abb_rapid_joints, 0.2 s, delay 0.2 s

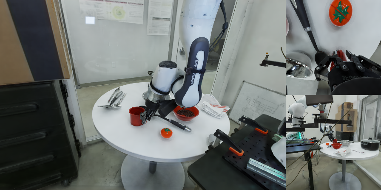R joints 26 47 -13 -126 -42 192 45, 523 191 51, 27 8 -96, -30 96 -1, 38. Camera 33 550 506, 74 -50 -45, -55 -83 3
MoveAbsJ [26.1,47.5,-12.8,-125.9,-41.8,192.4,44.7], vmax, fine, tool0;
g_MoveTo 37.8;

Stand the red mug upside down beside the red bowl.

MoveAbsJ [27.8,50.1,-14.3,-123.8,-40.3,194.6,45.6], vmax, fine, tool0;
g_MoveTo 34.5;
